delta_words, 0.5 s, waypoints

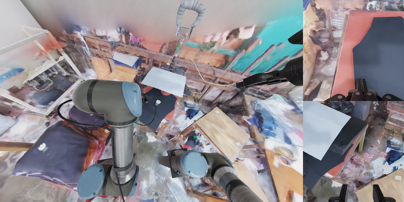R 390 221 245, -4 88 48, 99 -2 11, 39. L -29 727 518, 23 63 74, 95 1 -30, 0. Camera 747, 6 83 56, 100 -7 0

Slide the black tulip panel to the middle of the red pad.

R right 0 open 1 L left 5 near 6 tipaway 0 open 1
